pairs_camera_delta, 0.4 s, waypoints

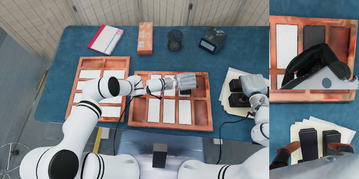R 487 10 795, 7 31 95, 12 -95 30, 65, tips -6 81 134, -13 139 147, -18 83 83, -33 84 73, -48 86 62. L 262 -19 908, 18 23 95, 98 -2 -19, 54, tips 11 86 127, 27 131 147, 33 80 94, 46 78 77, 62 74 66. Camera 889, -12 -44 -89

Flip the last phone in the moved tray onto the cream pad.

R: position x=-66 y=-23 z=-7 rotation rx=+11.1 ry=-17.6 rz=+10.9 grip=+8 thumb thumb_x=+0 thumb_y=+0 thumb_z=+0 index index_x=+0 index_y=+0 index_z=+0 | L: position x=-6 y=-26 z=-45 rotation rx=-20.5 ry=+6.9 rz=-12.1 grip=-21
